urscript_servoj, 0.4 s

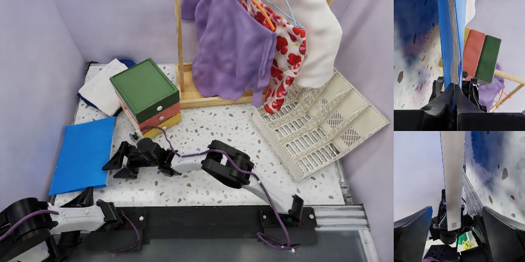R joints 68 144 95 33 -19 88, 165 338 77, 4 96 -26, -8 -26 -96, 73. L joints 123 112 29 -71 60 52, 94 408 77, 97 10 -22, 19 25 95, 3. Camera -157 31 973, 48 -1 -88, -1 -100 1
servoj([1.1809, 2.5156, 1.6621, 0.5790, -0.3309, 1.5348]) # right
rq_move(41) # right
servoj([2.1408, 1.9495, 0.5133, -1.2323, 1.0540, 0.9119]) # left
rq_move(247) # left

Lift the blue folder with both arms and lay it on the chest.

servoj([1.1814, 2.5156, 1.6621, 0.5781, -0.3309, 1.5348]) # right
rq_move(37) # right
servoj([2.1390, 1.9554, 0.5128, -1.2415, 1.0021, 0.9126]) # left
rq_move(255) # left
